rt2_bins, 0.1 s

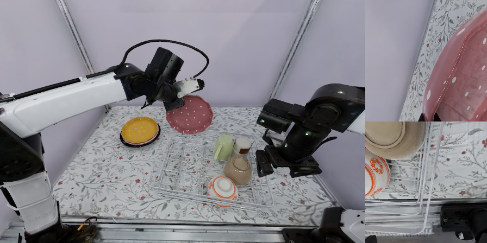R 131 -262 190, -1 -1 -100, -1 -100 1, 94. L 380 32 303, 75 -31 -58, -66 -31 -69, 6. Camera -93 8 579, 77 2 -64, 2 -100 -1

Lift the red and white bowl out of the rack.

0 128 128 128 128 128 128 0 130 135 127 125 134 132 255
